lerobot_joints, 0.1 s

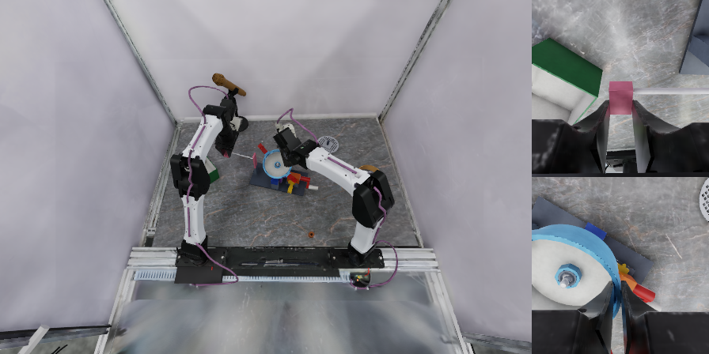R joints 40 103 87 -38 22 16, 371 -56 167, 65 7 -75, 25 -96 12, 8. L joints -14 125 122 -77 -4 3, 419 217 151, 19 3 -98, -28 -96 -9, 22. Camera -173 0 971, 50 5 -87, 1 -100 -5
{"right_j1.pos": 40.2, "right_j2.pos": 103.2, "right_j3.pos": 87.0, "right_j4.pos": -38.1, "right_j5.pos": 22.1, "right_j6.pos": 16.5, "right_grip.pos": 10, "left_j1.pos": -13.6, "left_j2.pos": 124.7, "left_j3.pos": 122.4, "left_j4.pos": -77.3, "left_j5.pos": -4.5, "left_j6.pos": 3.3, "left_grip.pos": 26}

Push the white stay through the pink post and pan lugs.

{"right_j1.pos": 40.2, "right_j2.pos": 103.2, "right_j3.pos": 87.0, "right_j4.pos": -38.1, "right_j5.pos": 22.1, "right_j6.pos": 16.5, "right_grip.pos": 0, "left_j1.pos": -13.8, "left_j2.pos": 124.2, "left_j3.pos": 120.9, "left_j4.pos": -76.5, "left_j5.pos": -4.7, "left_j6.pos": 3.1, "left_grip.pos": 0}
